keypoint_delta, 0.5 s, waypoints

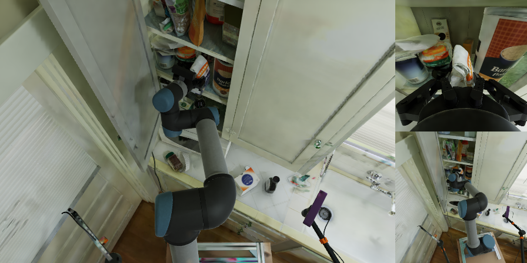R -9 948 758, 41 48 78, 89 0 -47, 56. Camera 1729, 0 89 45, 100 0 0

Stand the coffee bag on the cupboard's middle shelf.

R530511552530498486470498517
